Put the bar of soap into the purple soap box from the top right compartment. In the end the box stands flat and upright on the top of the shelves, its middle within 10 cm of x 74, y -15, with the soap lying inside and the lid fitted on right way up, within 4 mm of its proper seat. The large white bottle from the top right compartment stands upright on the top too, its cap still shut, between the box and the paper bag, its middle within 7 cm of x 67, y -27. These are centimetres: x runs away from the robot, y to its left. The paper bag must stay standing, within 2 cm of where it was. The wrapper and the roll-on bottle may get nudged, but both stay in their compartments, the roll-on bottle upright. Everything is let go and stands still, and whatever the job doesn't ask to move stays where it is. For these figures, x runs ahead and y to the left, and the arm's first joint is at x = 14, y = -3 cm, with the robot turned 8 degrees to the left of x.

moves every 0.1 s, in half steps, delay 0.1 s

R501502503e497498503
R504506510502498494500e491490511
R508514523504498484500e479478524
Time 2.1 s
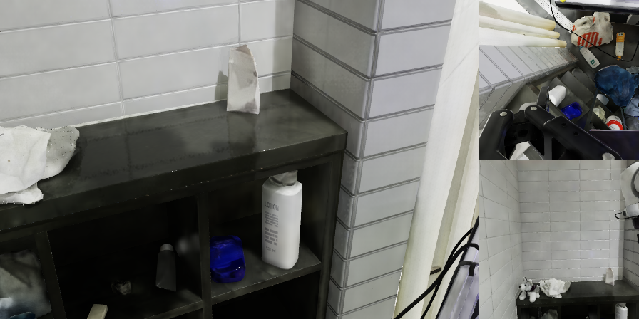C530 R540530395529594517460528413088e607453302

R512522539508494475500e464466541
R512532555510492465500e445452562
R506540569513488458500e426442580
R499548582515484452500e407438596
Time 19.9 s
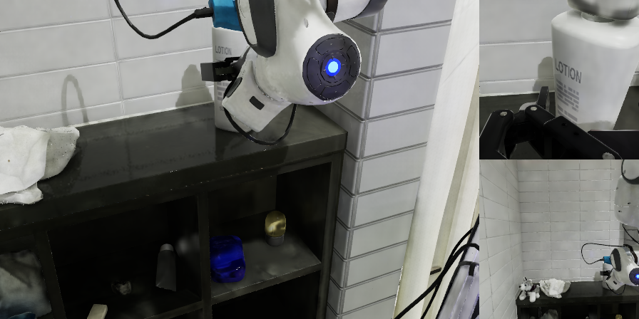C530 R501581464471534589595501531088e530454357

R524518415
R524534415500502496491
R521546418500504496491
R521558418500504496494
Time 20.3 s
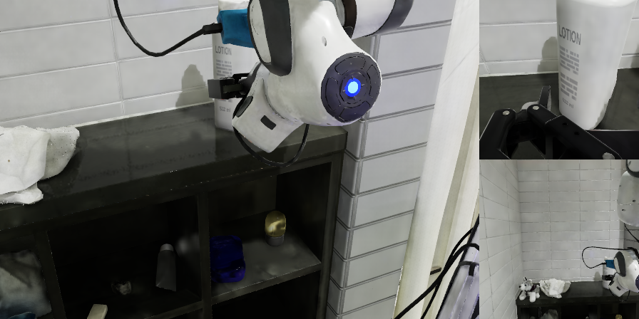C530 R504584453470535589595501532082e531452354

R517550438
R517558442499504497495
R517566442498504499494
R519576437496504498500
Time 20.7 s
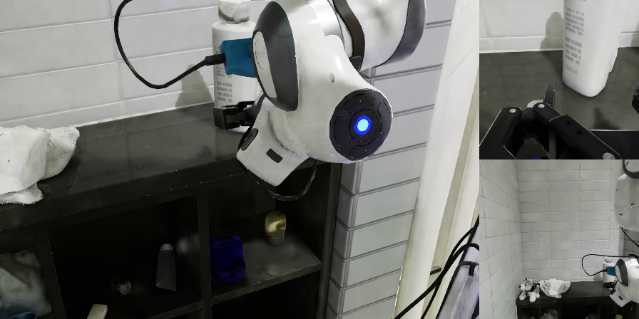C530 R505591443471537588595500532076e528454353

R517566448
R514574454499504497494e422560484
R513580458498506499494e416572483
R509592456498506499500
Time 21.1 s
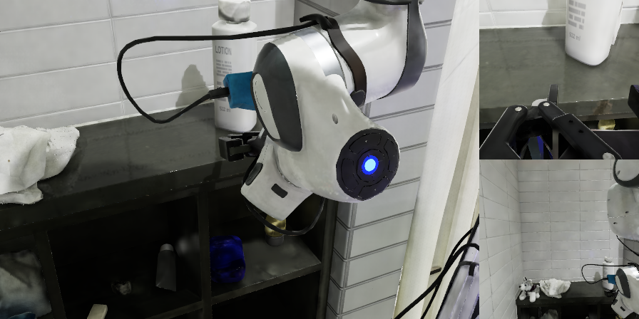C530 R507600435471539588595500531070e520459352

R505578465
R502586479499504497495
R500594489499506497495
R497604492498508499500
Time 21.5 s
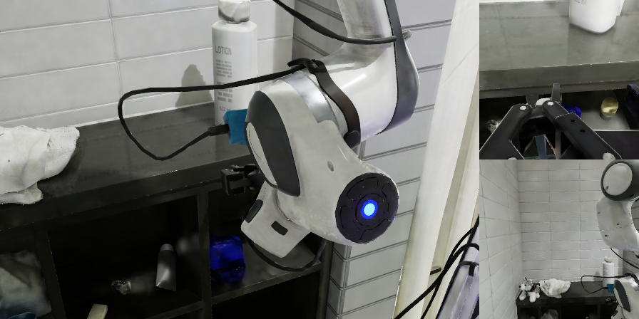C530 R507610430472541587595500531064e512468351

R500590496500508500500
R501598498498508499494
R501604503498508499494
R500612504498508499500
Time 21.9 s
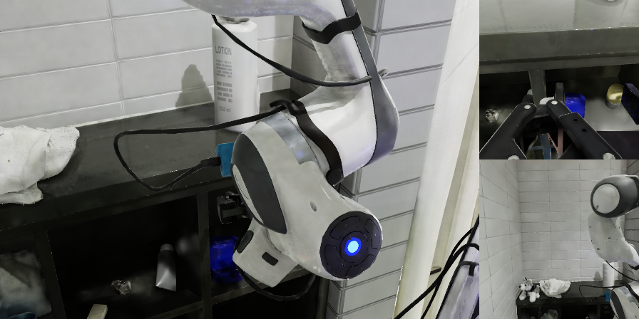C530 R505621428473542587595500530059e504478352

R502594505498508499500
R504598506498510499495
R502602505498510499495
R500612504498510499500
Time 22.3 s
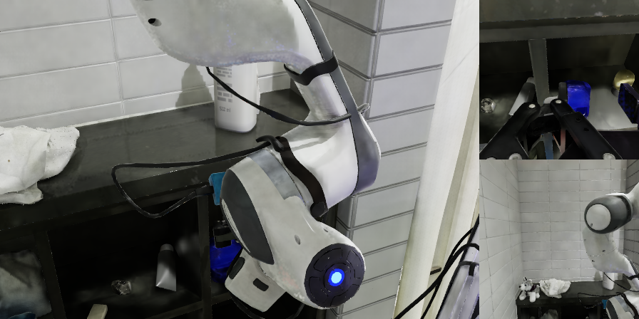C530 R503633429474543586596500529053e499489354

R506596502498510499500
R507602503496510498495
R507608503496510498495
R507612503496510498500
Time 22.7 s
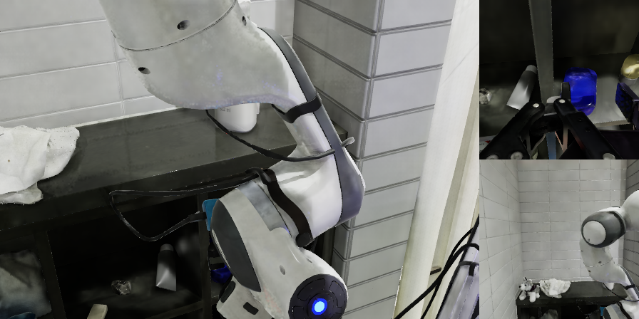C530 R501644429475544586596500528048e496500357

R510600502496510498500
R515596500497508497495
R516586498497508497495
R517578496497508497500
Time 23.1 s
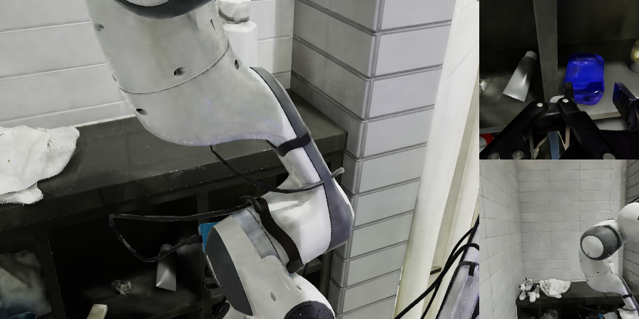C530 R499655430476545586596501527043e495510359

R517570496497508497500
R519564497497508497500
R521556496497508497500
R521550496497508497500
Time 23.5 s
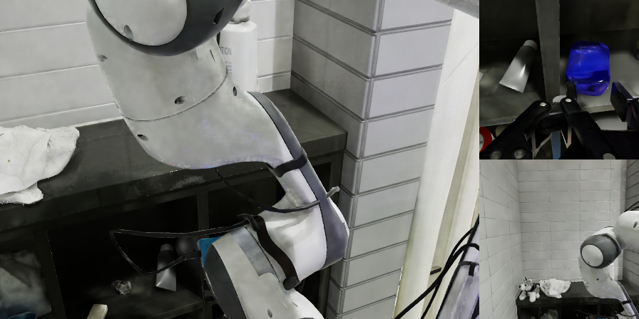C530 R498662431476545586596501527041e495516360

R522548494498510495500
R522546494498510495500
R521546491496508494500
R523542492496508494500
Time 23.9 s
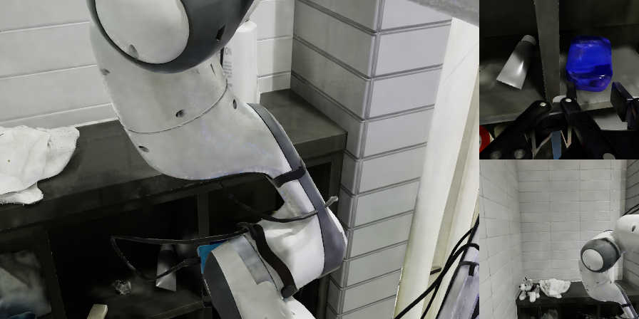C530 R498665431476545586597502526041e495519361

R523536492496508494500
R525532491496508494500
R525528491496508494500
R523526490496506494500
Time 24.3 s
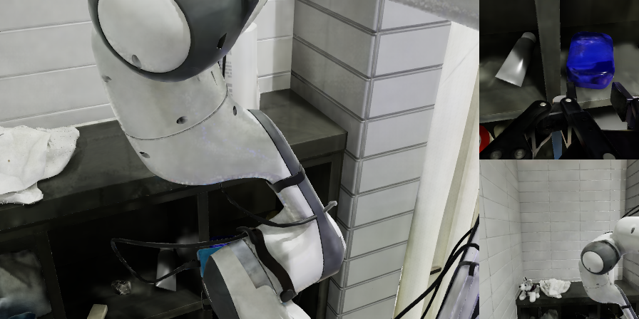C530 R498667431476545586597502526041e495521361

R521522491498506495500
R513516495
R507508499
hold
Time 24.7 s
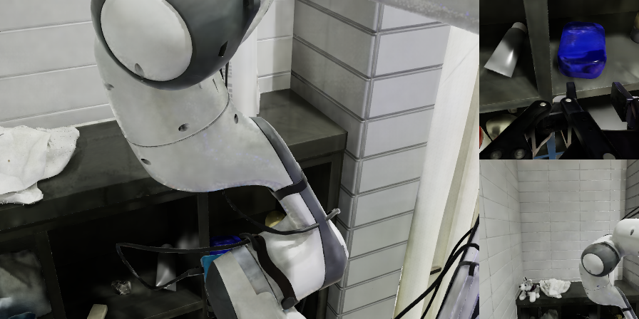C530 R501670430480546586597500523041e495523362

hold
hold
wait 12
R495514524
R490534546498502499500
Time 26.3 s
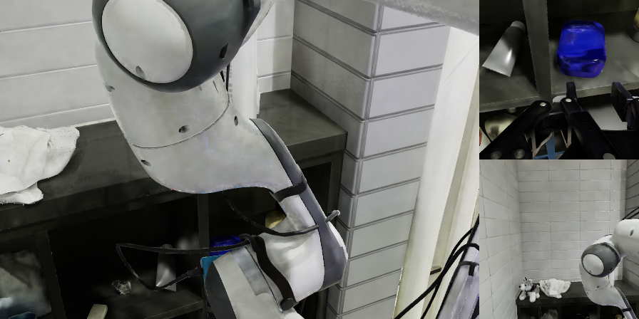C530 R501670430480546586597500522041e495524362

R488540551
R485548559
R485552559
R493548553496494498500
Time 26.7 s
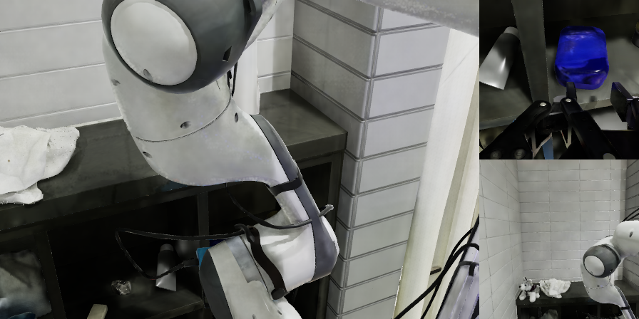C530 R500672437483547587598499520041e497525365

R504542549494492498500
R512534539492490499500
R514528534492488499500e521518534
R511524526491486501500e518516529
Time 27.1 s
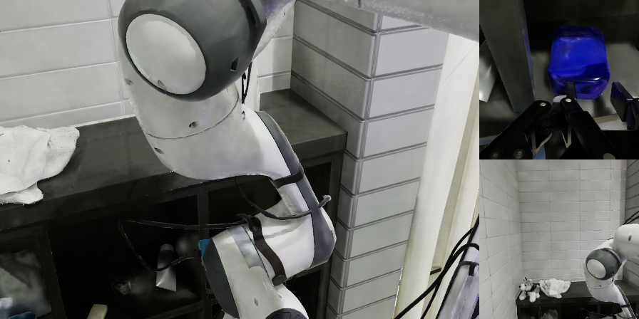C530 R501675445482548586598498522041e499528369

R509522521493484501500
R508520516492484503500
R505520513492484503500
R506520511492484503500
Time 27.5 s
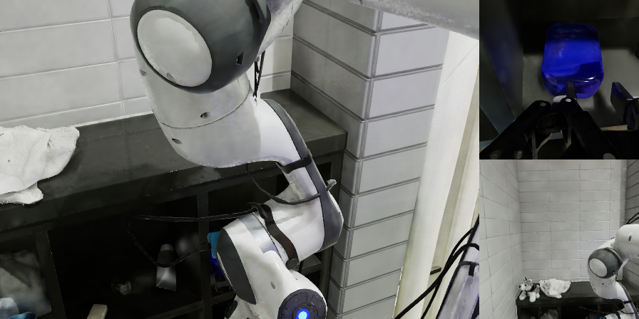C530 R503675449477551583596497528041e501528373

R507520509492482503500
R507520509492482503500
R507520509492482503500e496526488
R507518509491484505500e495528485
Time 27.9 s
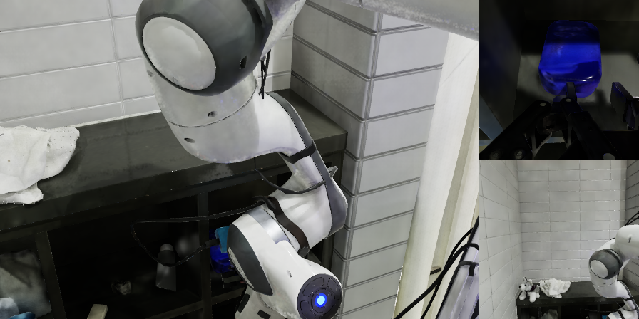C530 R504675452471552580593496536041e502529374

R505518509490482503500
R500518506490482503500
R497518503492484503500
R494520498492488503500e489532474
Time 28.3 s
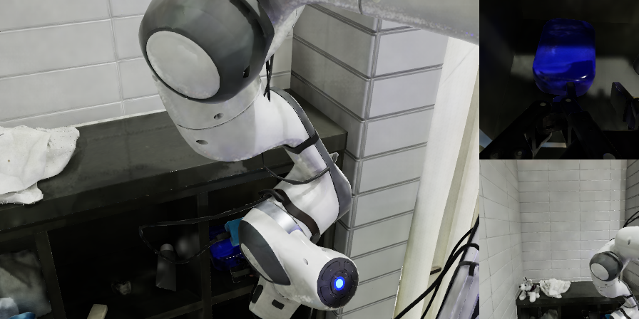C530 R506675455467554577591497542041e502530374

R492520493494492504500e490530472
R491504479498492506540
R492486467501492507540
R496486468501494507540
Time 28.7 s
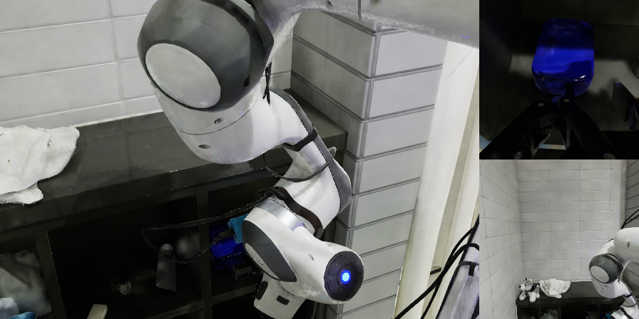C530 R507675455465555576590497544048e501530372

R496486477503496508535e481506462
R495488485501498509526e486506471
R492490493501498509517
R491494494501498509507
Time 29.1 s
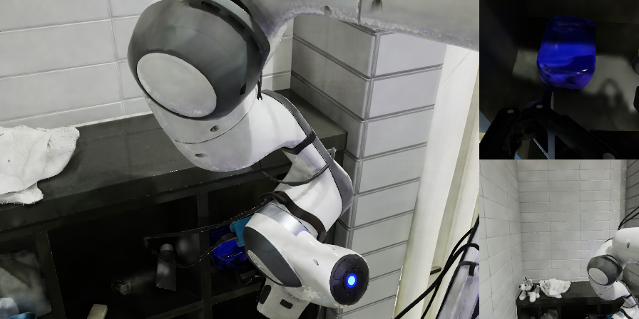C530 R507674452464555576589497545085e499530369

R493496495501498507500
R493498495501498507500
R495500496
R499502497
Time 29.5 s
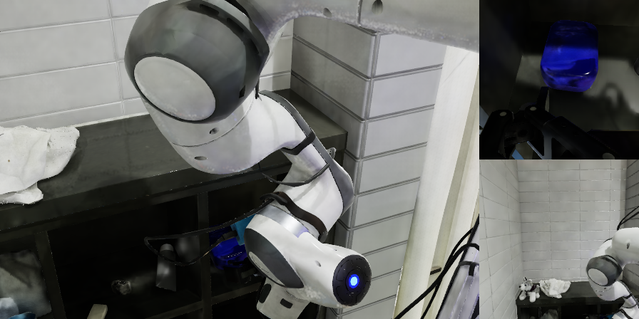C530 R506673452462553576589499545089e498530367

R501504498
R502506501
R502506501
R499504502
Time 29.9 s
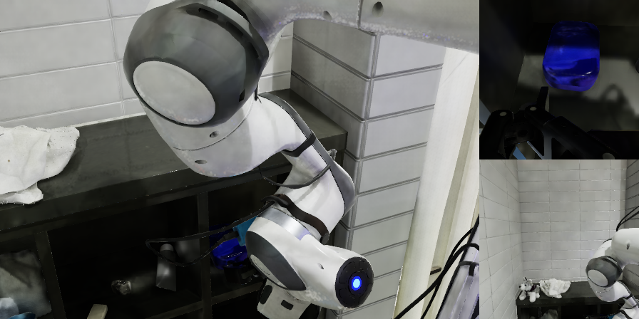C530 R506673451461553576589500546089e498531367

R499502502
R497502503
R497502503
R497502501
hold
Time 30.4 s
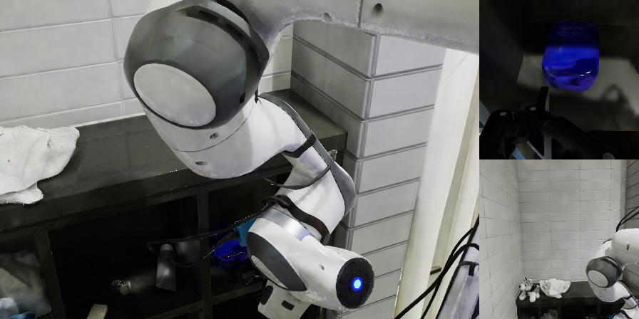C530 R506673452461553576589500546089e498531367

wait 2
R493504506504496502500
R484504513509490504500
R478506517513486505500
R475508518515482506500e501554477
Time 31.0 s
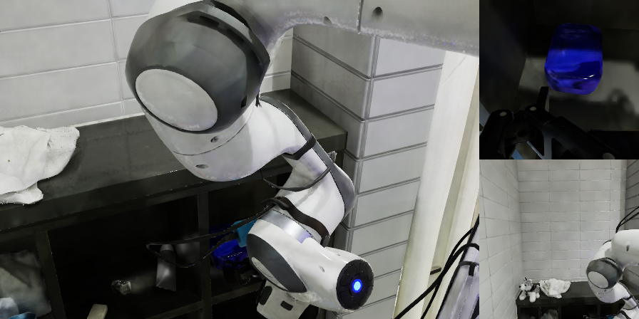C530 R505673453459550576588500548089e498533366

R475510518517482507500e502560475
R471510518516480509500
R472514517513482510500
R473514519513484510500
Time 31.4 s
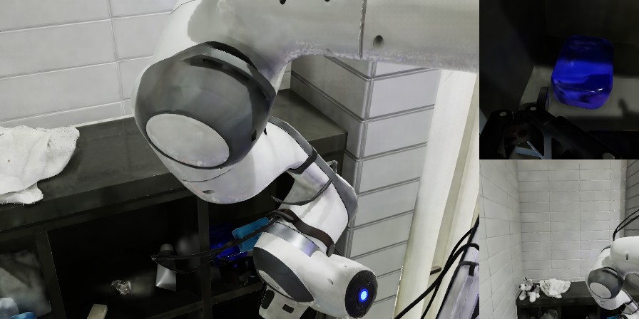C530 R501673455450542576583499555089e499540364

R475516524511488509500
R475518529511490509500
R479518526510494508500e518544503
R483518526509496506500e519538508
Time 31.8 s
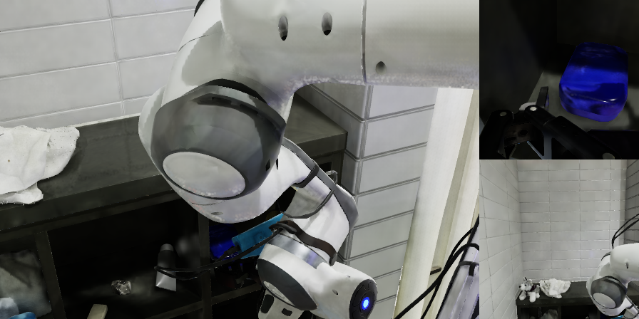C530 R497675458444536574579500561089e501546364

R491514518505498504500
R497508512
R512504518502502501500
R524500525502506501500
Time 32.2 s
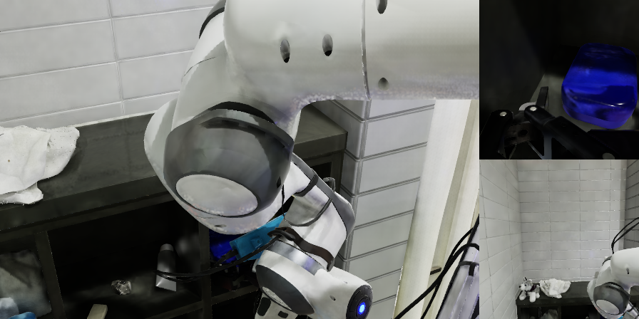C530 R495677460442533574578499562089e502550364

R524498525502506501500
R526500526501508503500
R525500523499508502500
R520502519499506502500
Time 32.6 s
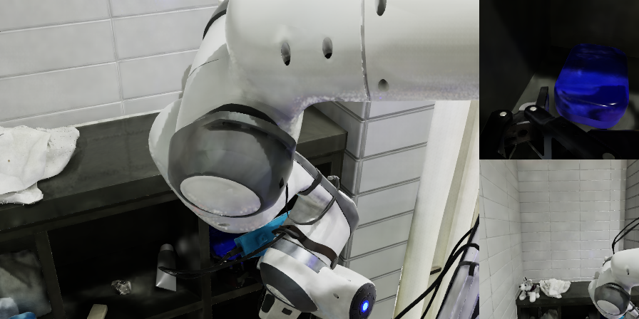C530 R498677463443533575580499561089e503551365

R514502514
R509502510
R503500510500506500500
R500498511498510499500
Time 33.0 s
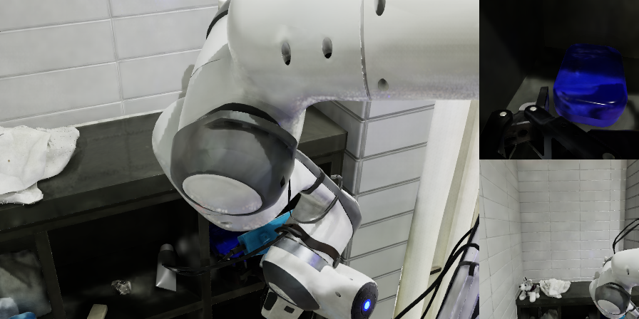C530 R499677464444532576580499560089e503551365

R497496514498512499500
R493496512496516498500
R491494511497516497500
R491492511495518496500
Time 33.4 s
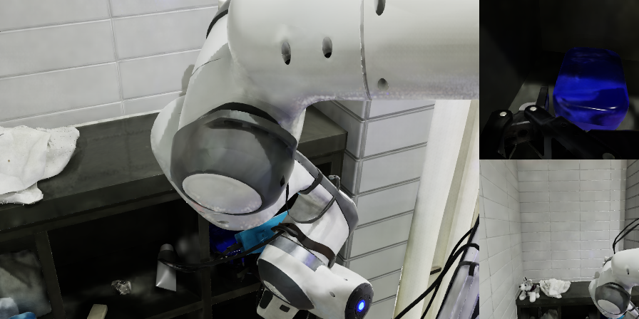C530 R498676465446532578582500557089e503551366

R493494506496514494500
R498496504498512495500
R502498501498508495500e500472522
R504500500499508493500
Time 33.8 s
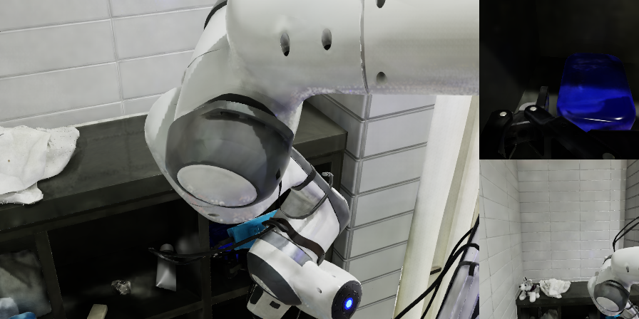C530 R496675466449532579584502554089e503549366

R506500500499506493500
R504498500500506494500
R502496501500504496500
hold
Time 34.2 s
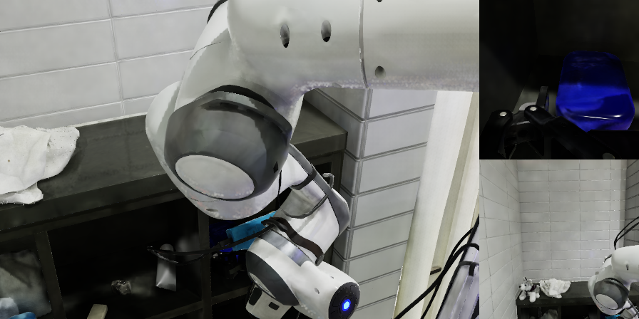C530 R497676466451533580585500552089e503548367

hold
R502500496
R502502494
R502504494
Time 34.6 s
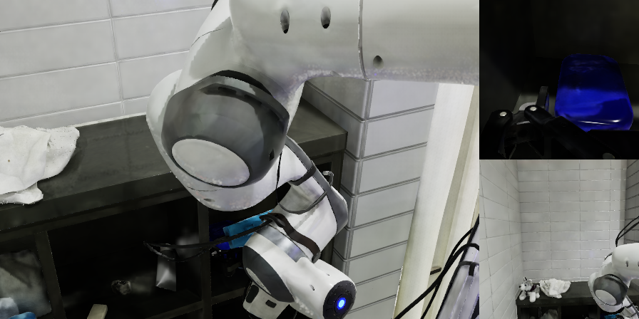C530 R497675467452533581586500551089e503546369

R502502496
hold
hold
hold
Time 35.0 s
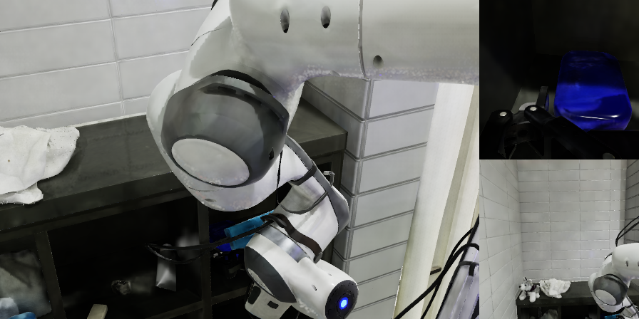C530 R497676466452534581586499551089e503546369

hold
R498498499500500500460
R498498499500500500460
R498498499500500500460
R498498499500500500460
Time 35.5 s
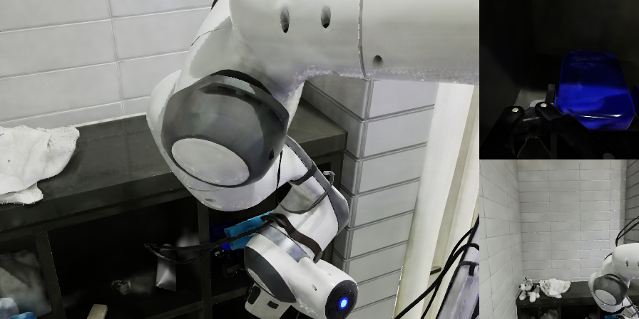C530 R497676466452534581586499551074e503546369

R498500499500500500460
R498500499500500500460
R498500499500500500460
hold
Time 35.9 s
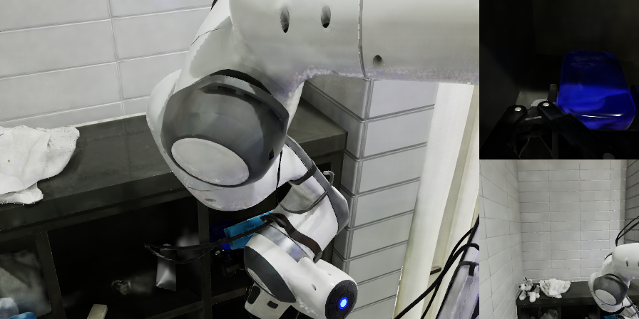C530 R497676466452534581586499551073e503546369

hold
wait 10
R501478503
R498458504
R499434502
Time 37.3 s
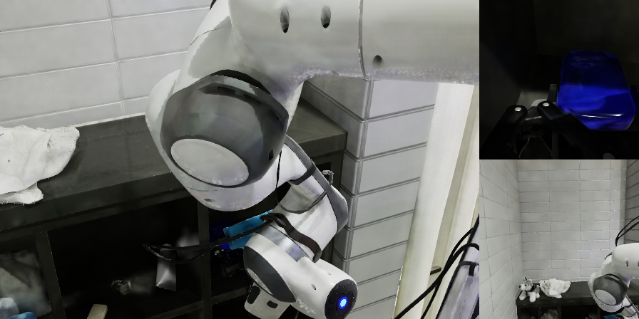C530 R497675466452534581586499552073e502545368

R500418496499502502490
R524410462496512500490
R548406431491520501490
R553392412486524497490
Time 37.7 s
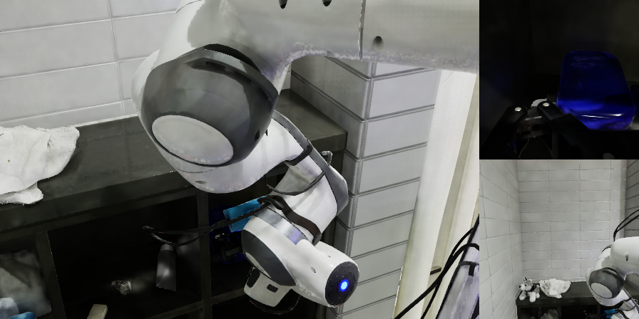C530 R498665466454534582587499549073e499537365

R550376404484526496490e461342430
R528368395486526497490e470334419
R513366389488524497490
R502386389492518499490
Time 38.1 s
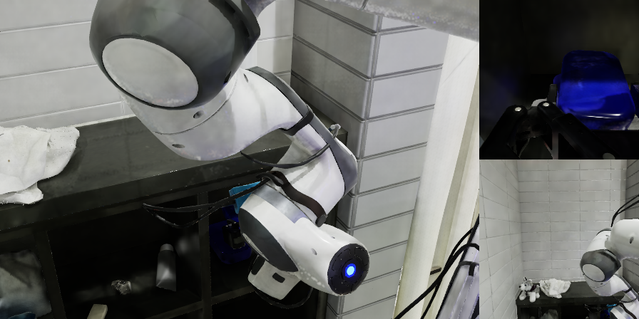C530 R505650454465541585593500538073e493519356

R501408392496512498490
R502424404501508498490
R503448434
R502458436
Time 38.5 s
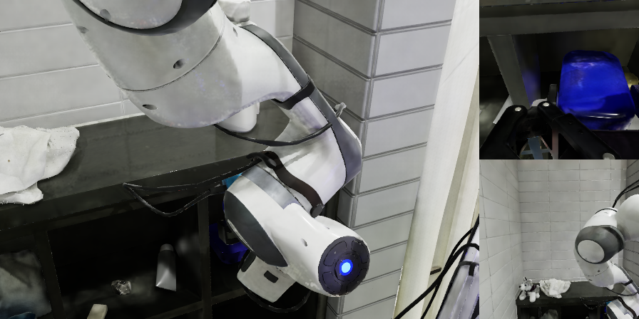C530 R505638438471543585595502531073e492503344

R501458434507500499490
R501456423510500497490
R494460439509496499490
R486452438511494500490
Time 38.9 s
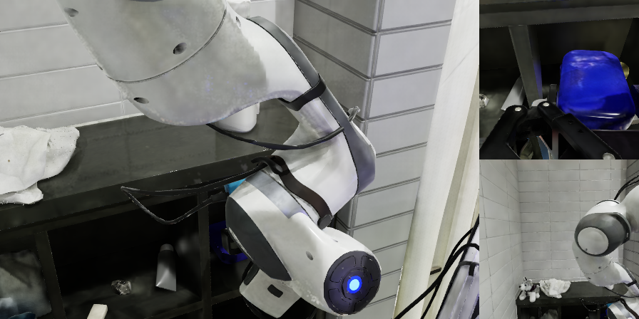C530 R508635427474544586596501529073e493497338

R483442437513492501490
R481434430513492501490
R481442447511492500490
R466418445513492501490
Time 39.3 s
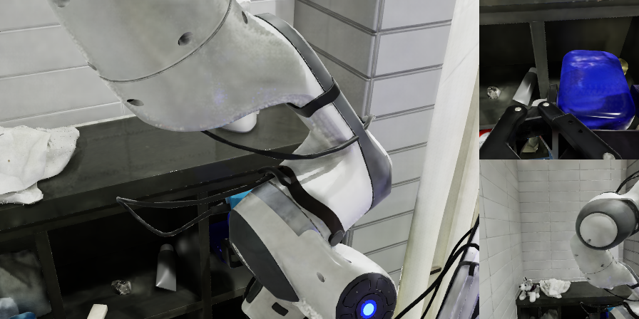C530 R508630417472542586595501530073e495492330

R452394444514492502490
R430370450516492502490
R415352455516490502490
R401350479514490503490
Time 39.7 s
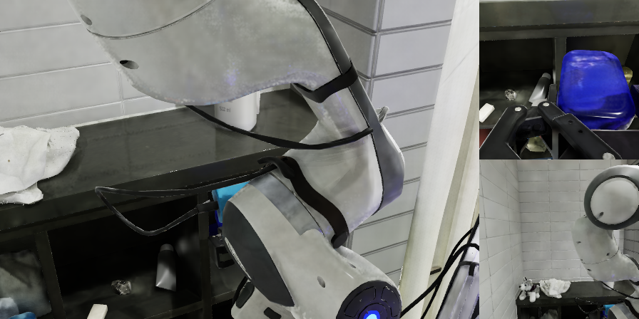C530 R502620408470539587594500533072e500481325

R394354505512492503490
R399386530510496502490
R406420546507498499490
R407448553503496497490
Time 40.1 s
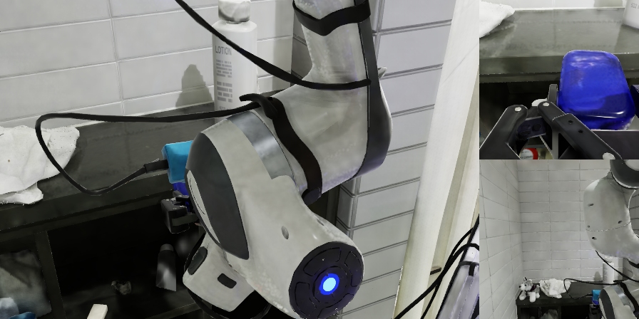C530 R487602407465534587593501536072e511465325

R427470546503496497490
R424486553504496495490
R420496558504496495490
R408502566504494495490
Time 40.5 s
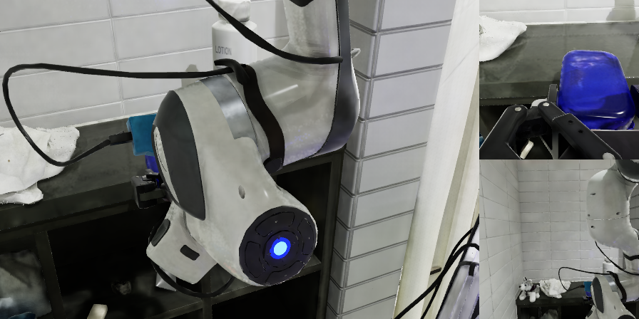C530 R478598411465534587593502536072e514462328

R424504560504494495490
R422510563504494495490
R425516562505494493490
R423516562505494493490
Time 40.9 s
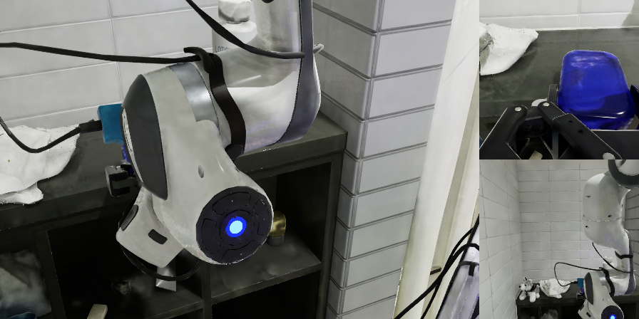C530 R469598417464534587593503537072e512464330

R427516559505494493490
R441514549504496495490
R452520543504496495490
R462522536504496495490
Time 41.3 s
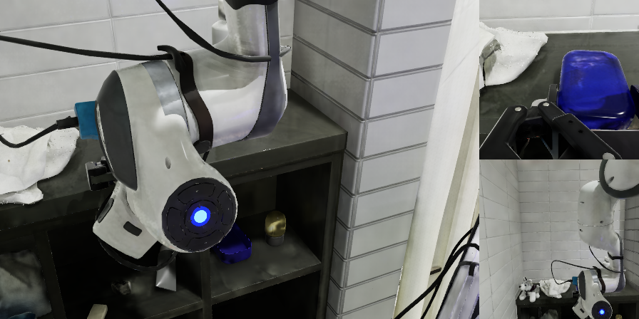C530 R462600423464534587593502537072e508468332

R466524531504494495490
R469524528504494495490
R470524527504496495490
R470524527503496497490
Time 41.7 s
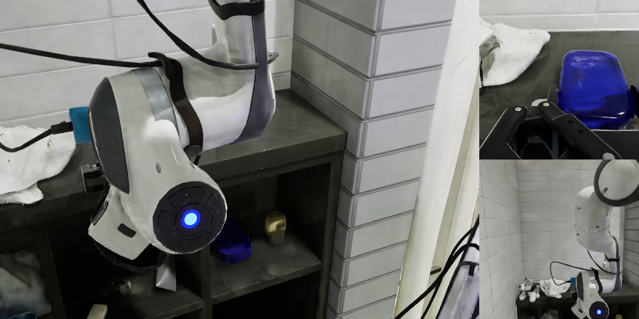C530 R460603425464534587593501538072e506471333

R471524525
R472522525
R476516523
R477512519
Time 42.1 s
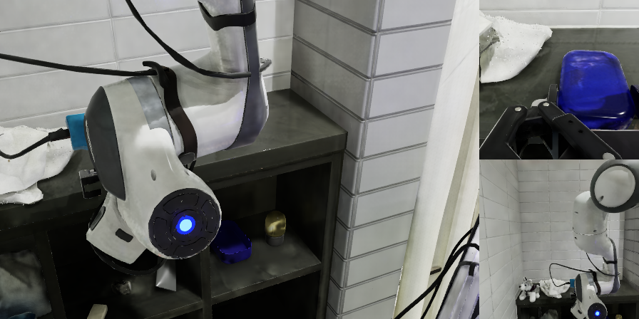C530 R458605426464534587592500538072e504474333

R480508518
R481506516
R481506516
R482506517
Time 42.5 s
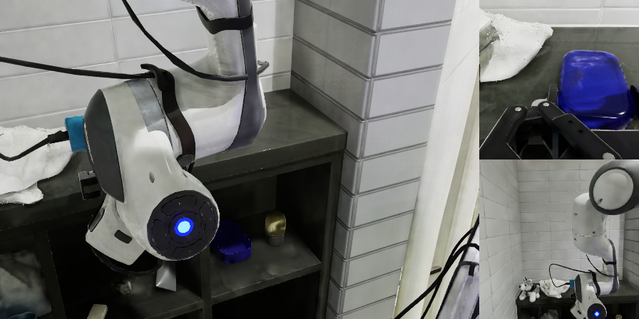C530 R458606427464534587592500538072e503475334

R484504513
R489504511
R494502504
hold
